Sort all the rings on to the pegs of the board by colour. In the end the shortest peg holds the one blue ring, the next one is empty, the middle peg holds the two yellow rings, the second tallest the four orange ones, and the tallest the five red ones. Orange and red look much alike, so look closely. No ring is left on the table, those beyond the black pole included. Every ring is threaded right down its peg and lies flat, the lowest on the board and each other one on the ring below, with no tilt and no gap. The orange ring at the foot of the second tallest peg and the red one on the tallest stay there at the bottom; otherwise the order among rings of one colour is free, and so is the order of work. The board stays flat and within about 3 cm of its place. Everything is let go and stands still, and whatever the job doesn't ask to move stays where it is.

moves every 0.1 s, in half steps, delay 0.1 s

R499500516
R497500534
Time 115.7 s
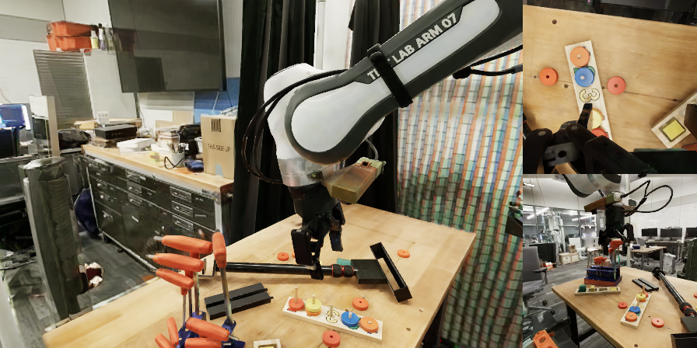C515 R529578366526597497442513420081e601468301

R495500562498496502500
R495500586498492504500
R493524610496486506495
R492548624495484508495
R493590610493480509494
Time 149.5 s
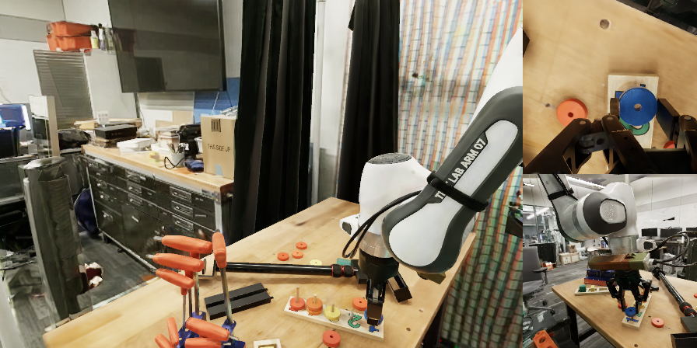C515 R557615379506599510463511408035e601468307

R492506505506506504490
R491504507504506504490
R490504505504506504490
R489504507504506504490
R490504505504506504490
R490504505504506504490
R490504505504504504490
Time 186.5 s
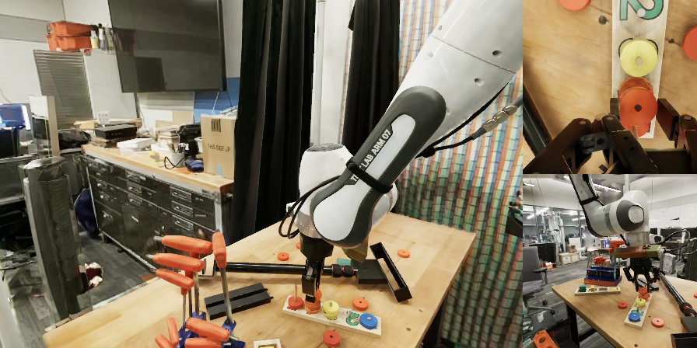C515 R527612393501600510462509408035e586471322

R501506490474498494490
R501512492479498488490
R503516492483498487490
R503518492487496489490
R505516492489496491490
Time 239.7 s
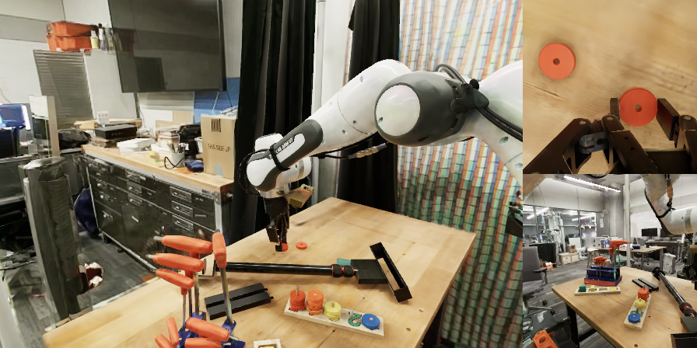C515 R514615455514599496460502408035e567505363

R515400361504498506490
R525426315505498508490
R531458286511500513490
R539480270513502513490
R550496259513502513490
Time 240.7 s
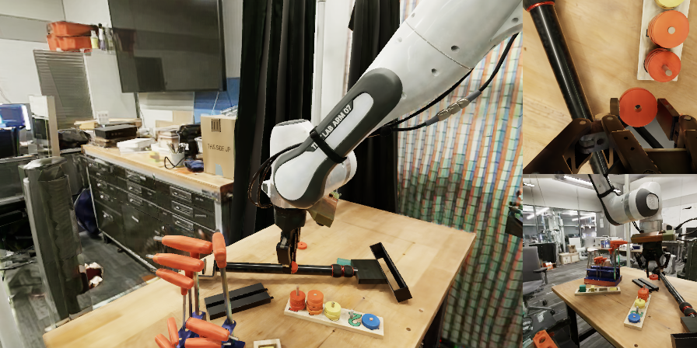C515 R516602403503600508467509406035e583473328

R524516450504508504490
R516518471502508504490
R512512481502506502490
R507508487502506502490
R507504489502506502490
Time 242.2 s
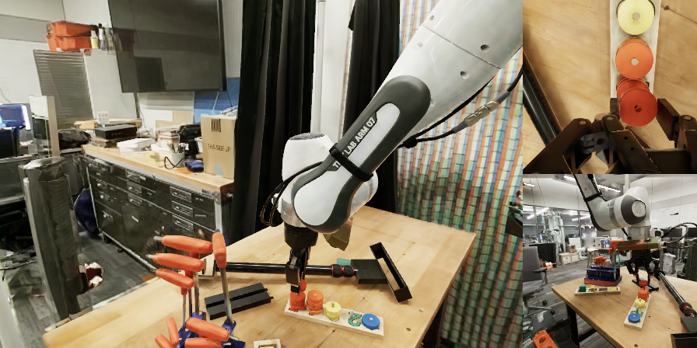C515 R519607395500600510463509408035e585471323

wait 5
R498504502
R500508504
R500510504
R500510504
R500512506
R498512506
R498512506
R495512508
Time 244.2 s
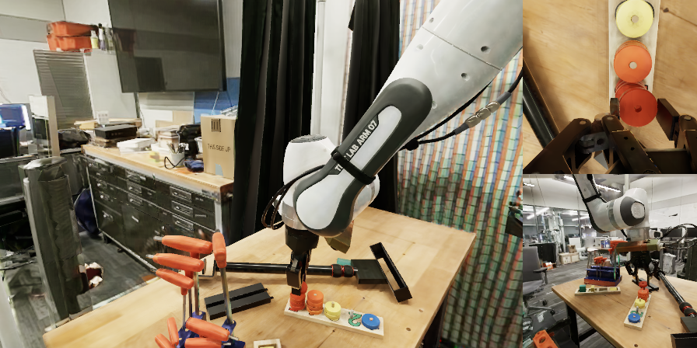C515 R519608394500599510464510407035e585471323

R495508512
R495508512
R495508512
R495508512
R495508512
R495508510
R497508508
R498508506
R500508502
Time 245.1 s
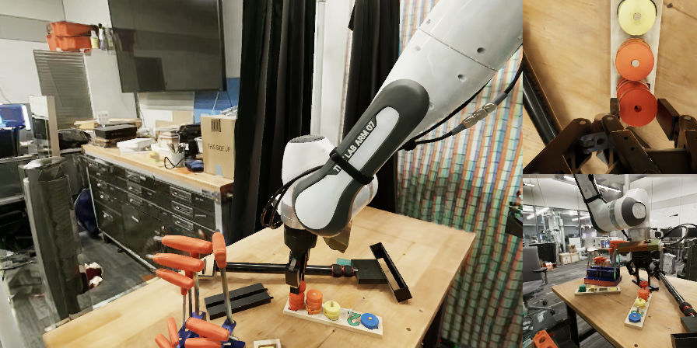C515 R519608396500599511463510407035e585472324

R500506498
R502500498
R502494500
R502494500
R502494500
R502494500
R502494500
R502494500
R502494500
R500494498492500499490
R496496498484500499490
R495498494480498496490
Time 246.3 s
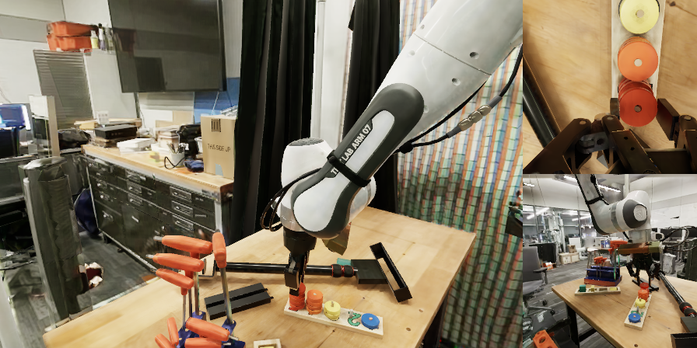C515 R519610396500600509463509408035e584472325

R493504491476496494490
R491514491481496490490
R491520491483496489490
R493522491487496491490
R493522491489496491490
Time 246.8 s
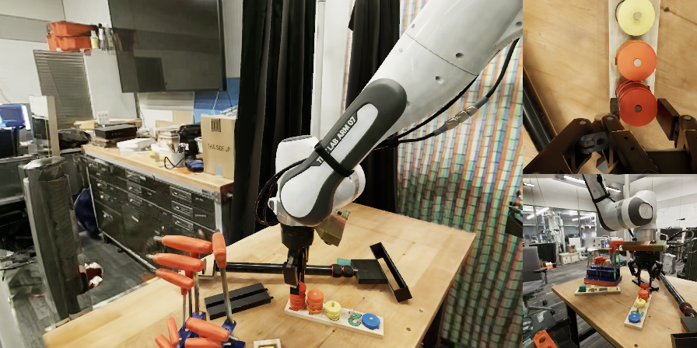C515 R519610396505600501462503407035e582473328

R495516492493496493490
R495510492494496496490
R495504492496496498514
R495500492496496498509
R495498492496496498521
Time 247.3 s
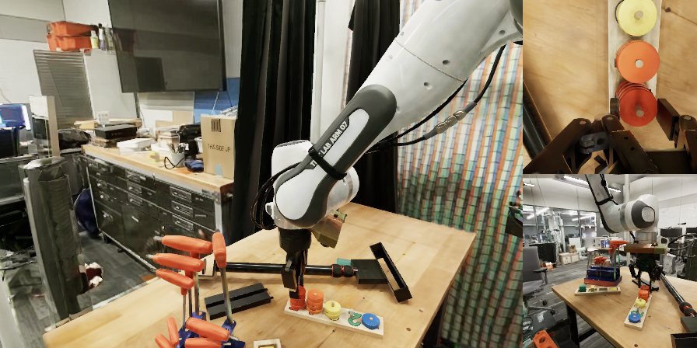C515 R519612396507600498462501407037e580475331

R495498490496496498516
R497484492496496498510
R496472494
R501456510
R504442522
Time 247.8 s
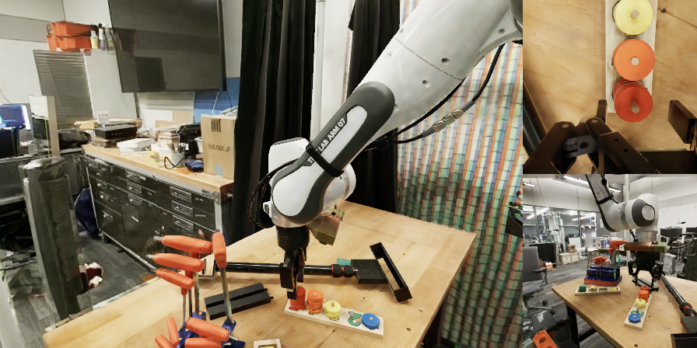C515 R518611396509600497463501407056e580475331

R513440557
R523442588498500502500
R532460625498502500510
R534478649496504500510
R531498665494504498516
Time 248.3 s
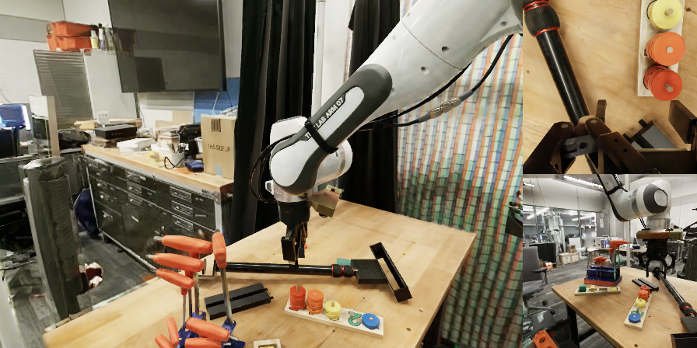C515 R521601409509600498463502407061e581475332

R526510675494502496507
R522516678494502496507
R519518680496500496500
R519522682496500496500
R519524682494500496500
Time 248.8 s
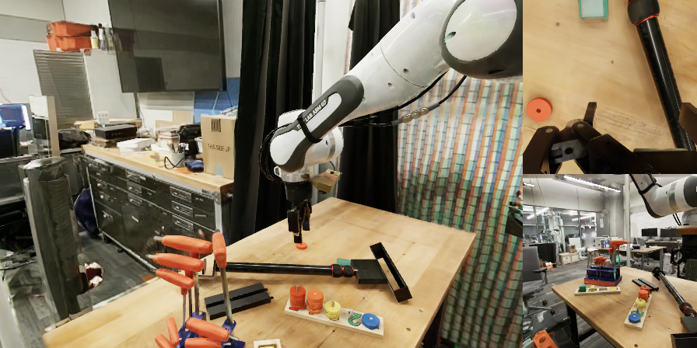C515 R528599439512599496460501408074e578485348

R516556670496500496500
R513586660
R507608617
R499618580496498498500
R494598546
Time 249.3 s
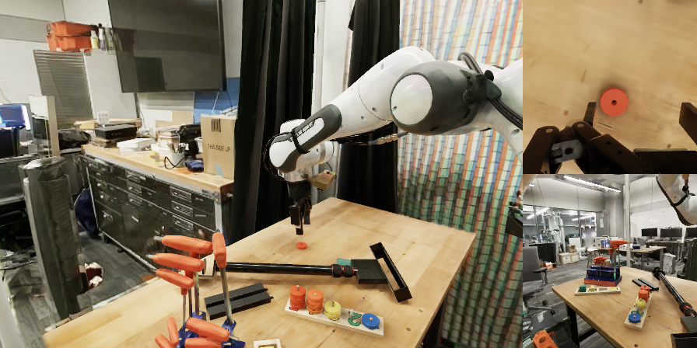C515 R532610465514599494459500409074e574503366

R492572527
R495546518
R495528514
R497518510
R497514508
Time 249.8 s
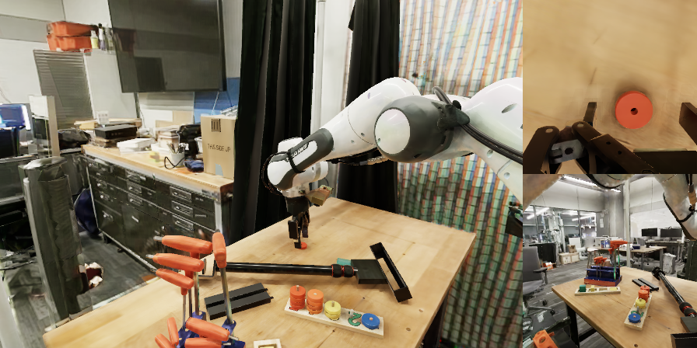C515 R532622469514599493458499409074e571514372

R498512506
R498510506
R498508506
R500508504
R500508504
R500508504
R500506504
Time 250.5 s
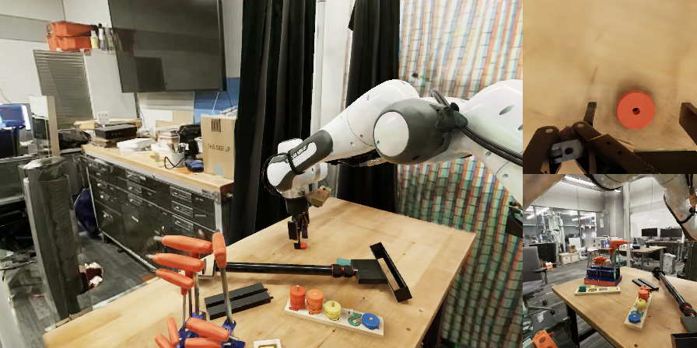C515 R532623469514599492459499409074e571515372

R500506504
R498504506
R498502506
R498500504
hold
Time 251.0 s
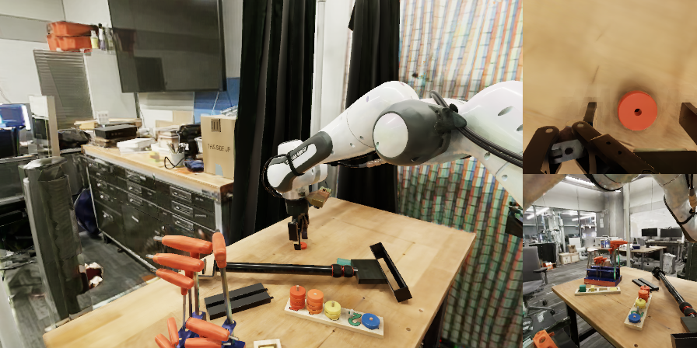C515 R532624469514599493460499408074e571516372

hold
hold
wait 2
R498500500500500500460
R494500500500500500460
R494500500500500500460
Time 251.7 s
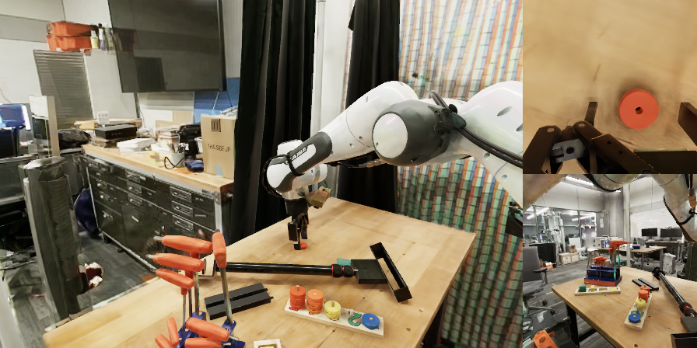C515 R531624470514599493460500408067e571516372

R496500500500500500460
R498500500500502500460
R500502500500502500460
R500492500500502500463
R500482498500502500465
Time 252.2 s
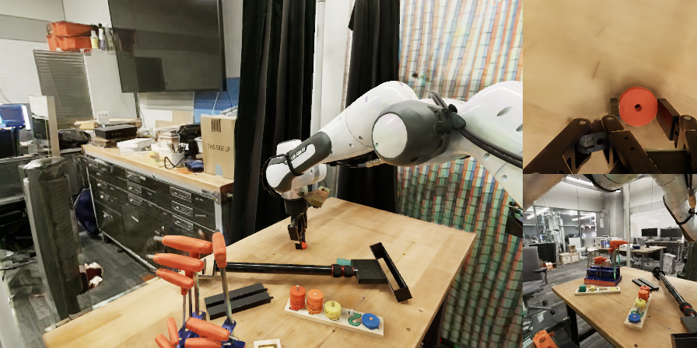C515 R531623470514599494460500408035e571516372

R498466498500502500465
R500450496500502500465
R501428486
R502408474498500500490
R497392434500500502490
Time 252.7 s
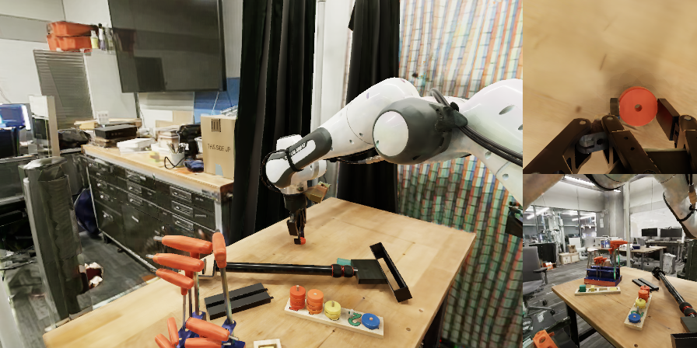C515 R530618472513599496460502408035e571513371

R494386395500500504490
R491410341502498504490
R488436304503500508490
R488464278507500511490
R493484261507500511490
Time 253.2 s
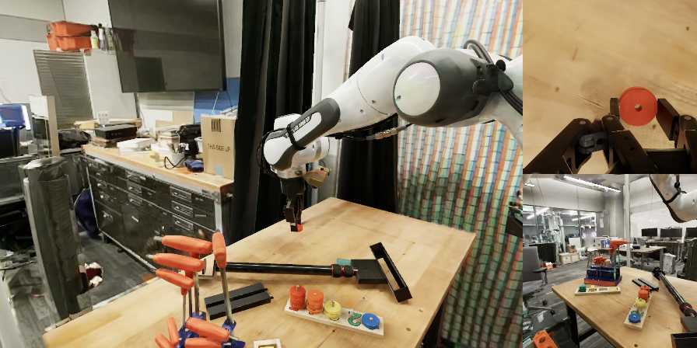C515 R525602459510599501463504407035e573497360

R502498249507500509490
R509508246507500509490
R510504256509500509490
R507494268511502509490
R510488300511502509490
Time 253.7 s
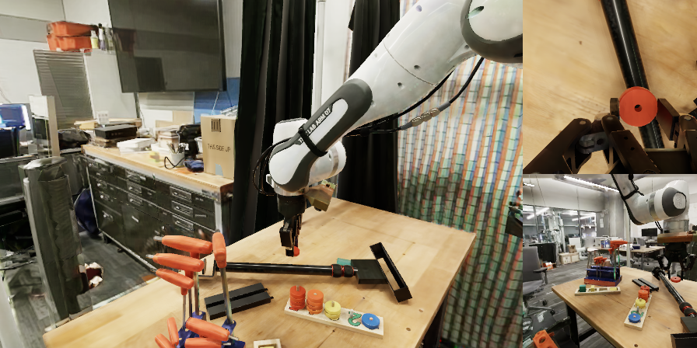C515 R518603422504600505465507407035e579479338

R512488328509502507490
R518496377508502505490
R519504411506504502490
R520510447
R517514469
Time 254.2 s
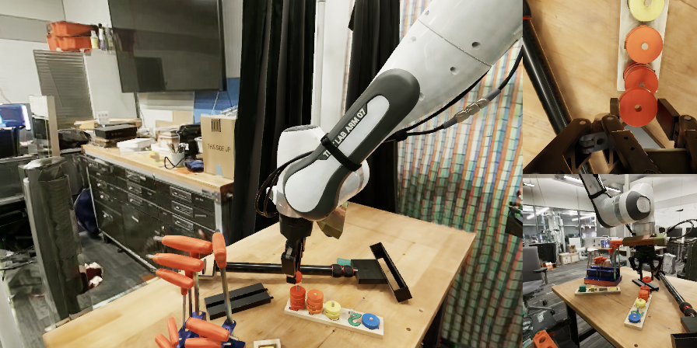C515 R517604398501600509465508407035e584472324

R514510481
R511508485
R509504487
R509502489
R507500489
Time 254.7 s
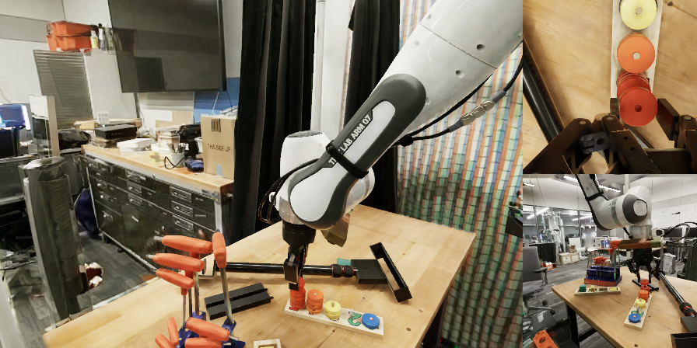C515 R518606396500600509465509407035e585471323

R507500491
R507500491
R507500491
R507500491
R507498491
R506494495
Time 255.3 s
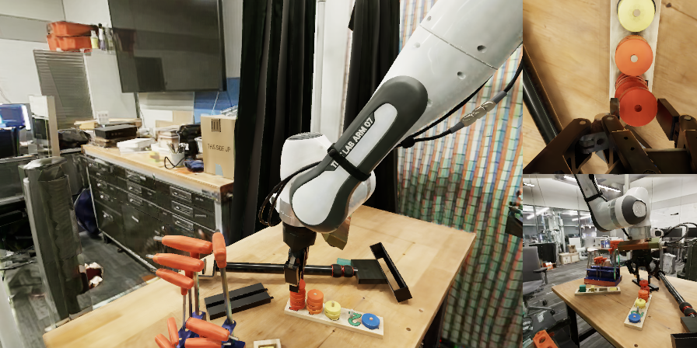C515 R518607395501600510464509407035e585471323

R506492498
R504492500
R504494500
R502498500
hold
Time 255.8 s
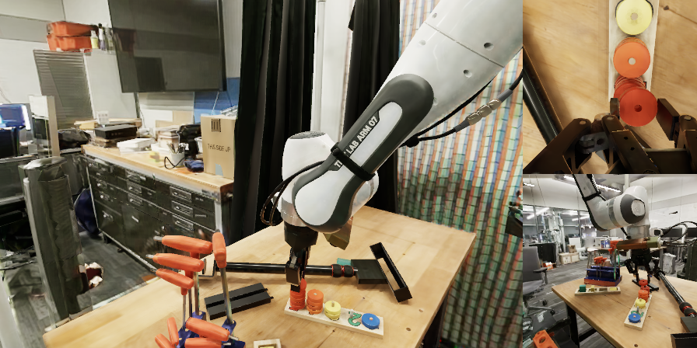C515 R519606395500599511464510407035e586471322

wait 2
R502504506
R503506510
R503506510
R501508508
R498508506
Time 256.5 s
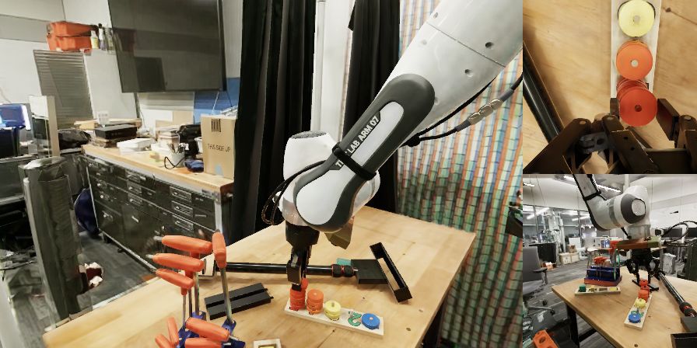C515 R520606395501599511463510408035e586471322

R496508504
R496510504
R496512504
R496512504
R494510504
R494508505
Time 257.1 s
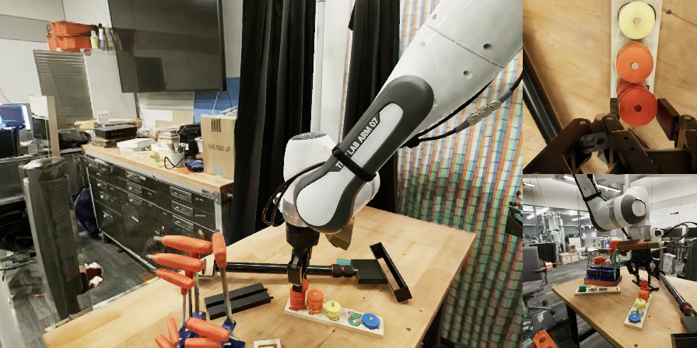C515 R520607395501599510463510407035e586471322

R491506507
R491506507
R493504507
R493502507
R491502509
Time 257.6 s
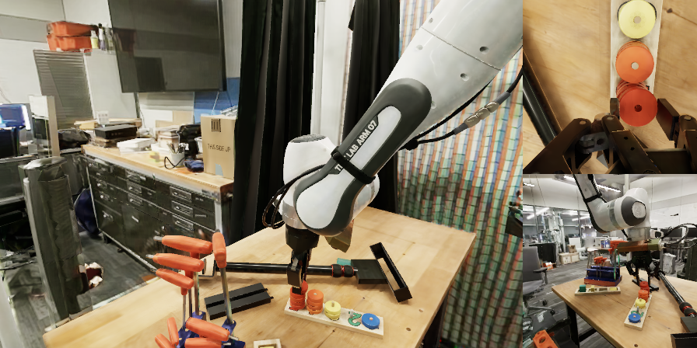C515 R520608395501599510464510407035e585471323

R491502509
R493504509
R496506506
R498508504
R498508504
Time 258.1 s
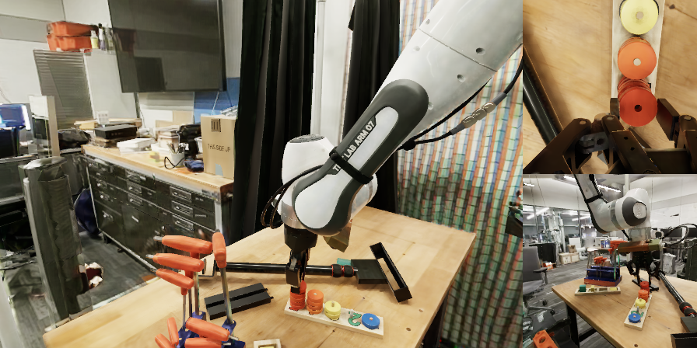C515 R519608396501599510464510407035e585472324

R498508504
R498504504
R500502504
R500502504
hold
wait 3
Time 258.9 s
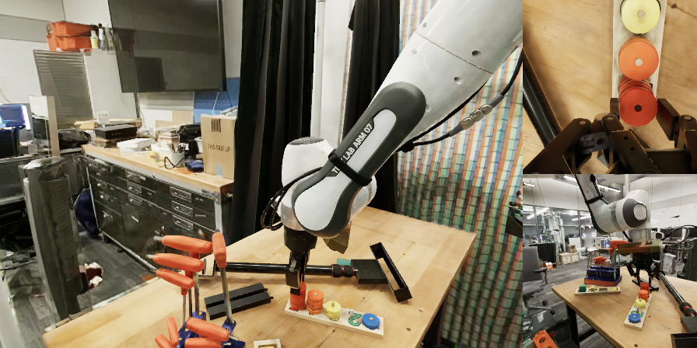C515 R519609396501599510464510407035e584472325

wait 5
R498500498492500499490
R498500498484498501490
R496502498478498496490
R498502496476498494490
R498504496481498488490
R498504496483498487490
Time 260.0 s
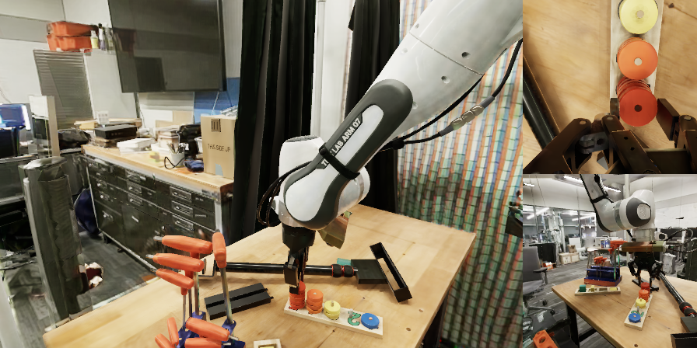C515 R519609397503600504463505407035e583473327

R498504496487496489490
R500502496489496491490
R500502494492496495490
R502500494494496496490
R503500492494496498490
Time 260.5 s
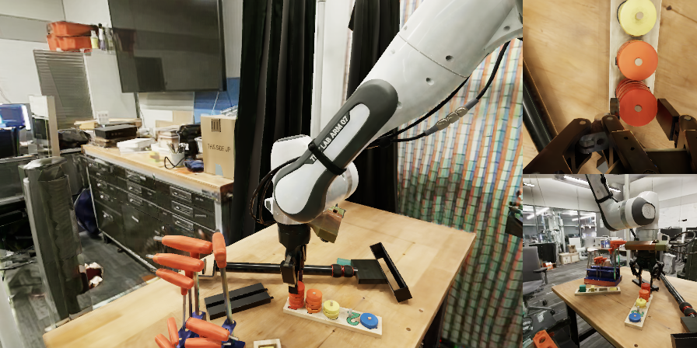C515 R518610397507600499463502407035e581474330

R503500492494496498490
R503500492
R503500492
R502500494498500500514
R502500494498500500509
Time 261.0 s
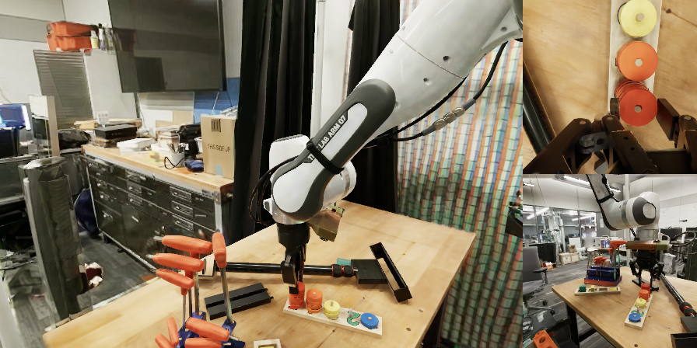C515 R519610397508600498465501406035e580475330

R502498496498500500521
R500496498500500500516
R500484500500502502528
R500470500500502502519
R506446498500502502518
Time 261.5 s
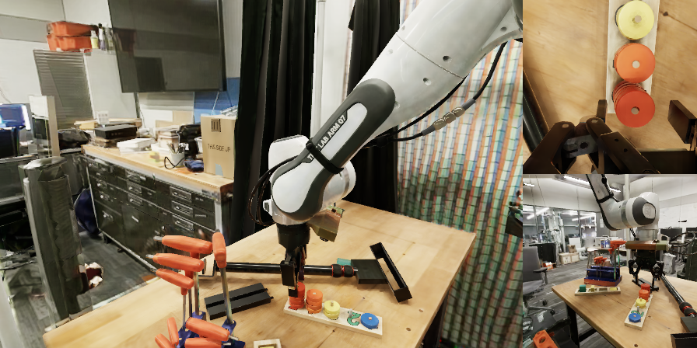C515 R519610396509600497465500406060e581474329

R512422497502500502511
R525400492
R535388487
R541396483
R544410479
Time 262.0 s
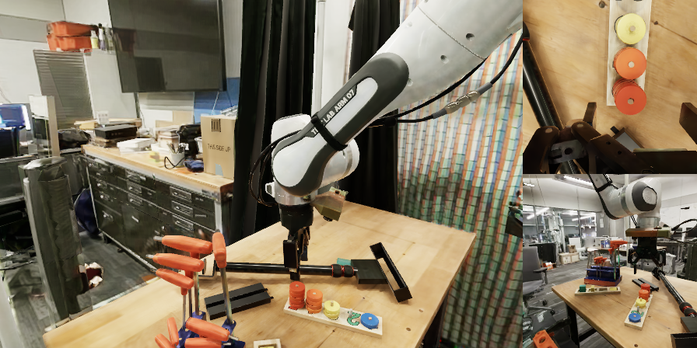C515 R521598396509599496466499406074e585472324

R536442481
R527470484
R519490488
R515498491
R513498493
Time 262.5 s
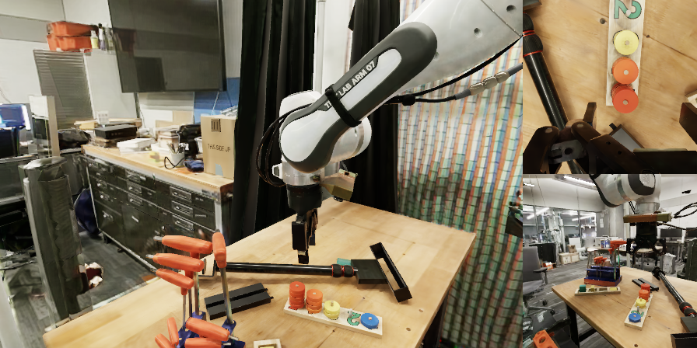C515 R524589394509600496466500406074e590469316

R510496495
R508494497
R506494498
R502496500
hold
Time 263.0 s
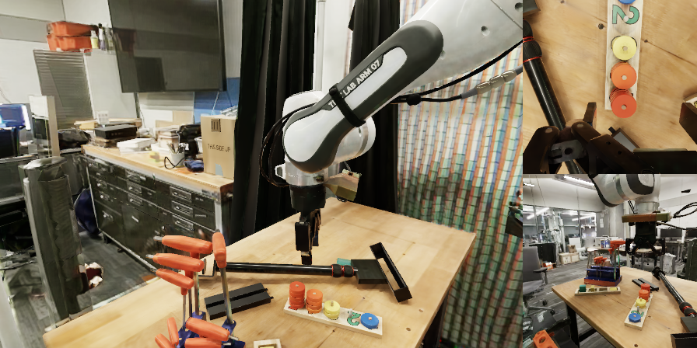C515 R526588393509600496465500406074e591469315

R496502504
R496504504
R496504504
R496504502
R496502502
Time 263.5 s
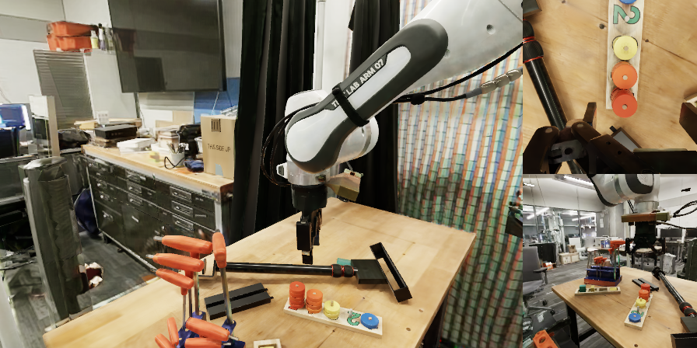C515 R526588393508600497465500406074e592469314

R496502502
R498502500
hold
hold
hold
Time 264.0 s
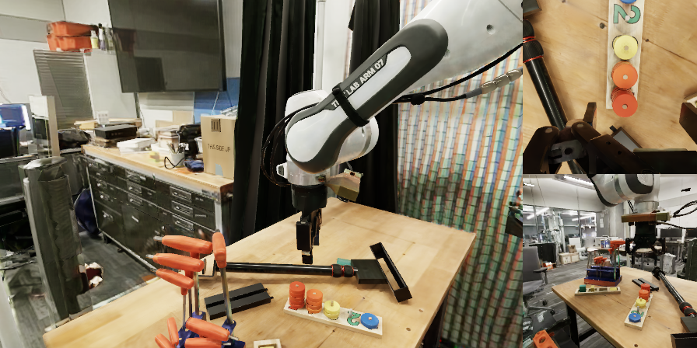C515 R526588393508600497465500406074e592469314

hold
hold
hold
hold
hold
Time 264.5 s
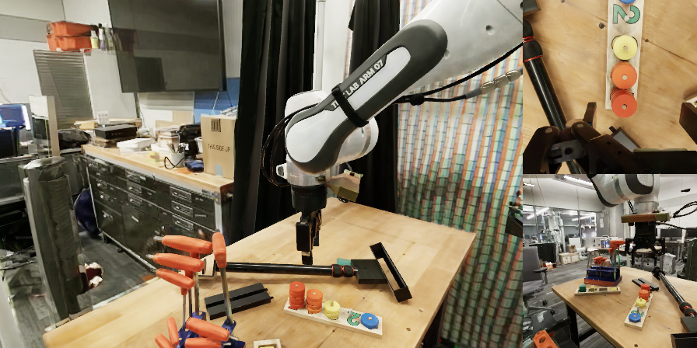C515 R526588393508600497465500406074e591469314

hold
hold
hold
hold
hold
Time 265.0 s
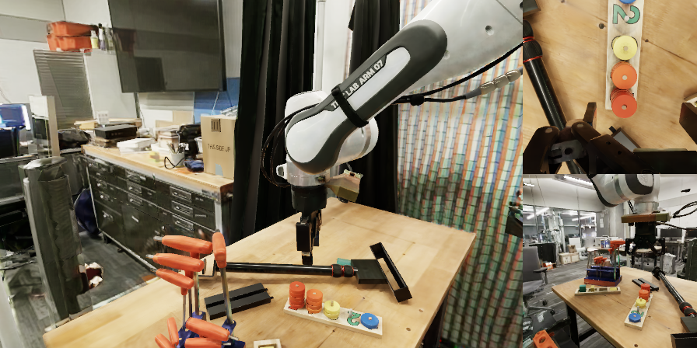C515 R526588393508600497465500406074e591469315

done
